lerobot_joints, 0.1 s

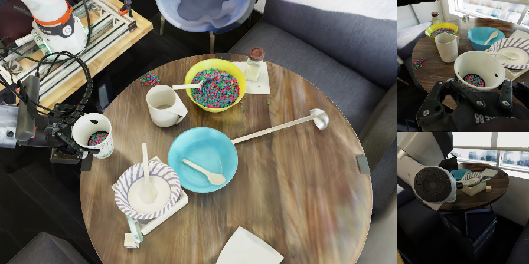R joints -27 10 -19 -130 67 107 43, 484 -198 103, 53 67 -52, 77 -64 -3, 78. Camera 890 -287 786, -30 34 -89, 75 67 0
{"j1.pos": -27.1, "j2.pos": 9.6, "j3.pos": -18.6, "j4.pos": -130.1, "j5.pos": 66.6, "j6.pos": 106.9, "j7.pos": 43.0, "grip.pos": 88}

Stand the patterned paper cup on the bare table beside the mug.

{"j1.pos": -27.3, "j2.pos": 10.3, "j3.pos": -18.5, "j4.pos": -129.5, "j5.pos": 68.3, "j6.pos": 107.0, "j7.pos": 41.1, "grip.pos": 88}
